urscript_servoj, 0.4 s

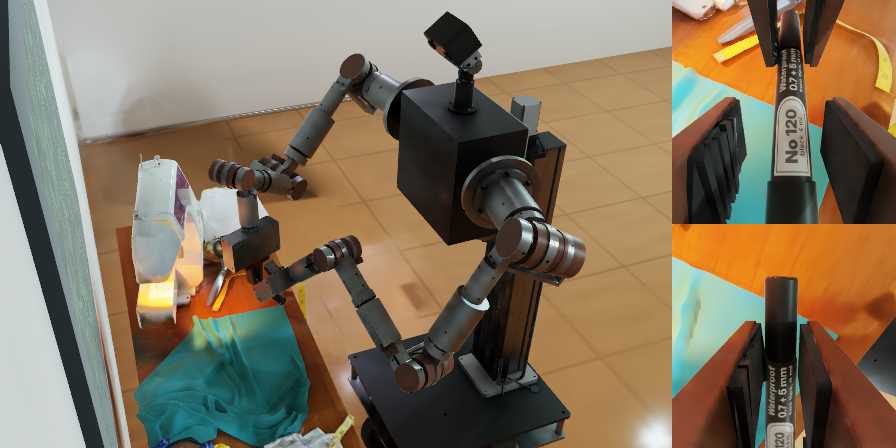R joints -41 98 73 -76 13 123 104, 578 -79 104, -1 3 -100, -92 -38 0, 14. L joints -115 -93 142 -109 -17 78 -6, 559 -23 108, 27 -66 -70, -93 -38 0, 33. Torso joints 503. Base. Camera 934 1397 1297, -30 -77 -56, -93 36 0
servoj([-0.7207, 1.7161, 1.2730, -1.3238, 0.2211, 2.1440, 1.8231]) # right
rq_move(205) # right
servoj([-2.0110, -1.6219, 2.4825, -1.8940, -0.2956, 1.3581, -0.1096]) # left
rq_move(139) # left
set_torso([0.503])
set_base([0.000, 0.000, 0.0000])

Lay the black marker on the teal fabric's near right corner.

rq_move(255) # right
servoj([-2.0166, -1.6177, 2.4975, -1.8764, -0.2973, 1.3349, -0.1166]) # left
rq_move(140) # left
set_base([0.000, 0.000, -0.0004])
